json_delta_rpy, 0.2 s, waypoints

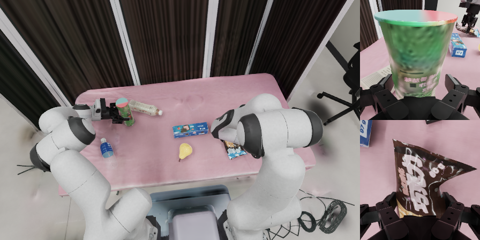R 446 -268 38, 11 5 -99, 23 -97 -3, 73. L 635 320 103, 21 -91 -36, -97 -23 1, 85. Camera -140 29 1135, 56 -1 -83, -7 -100 -3

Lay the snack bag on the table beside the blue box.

{"right": {"position": {"x": 5.4, "y": -37.8, "z": 3.2}, "rotation": {"roll": -0.3, "pitch": -0.2, "yaw": 0.3}}, "left": {"position": {"x": -1.5, "y": 10.4, "z": 10.0}, "rotation": {"roll": 1.1, "pitch": -0.1, "yaw": 0.3}}}
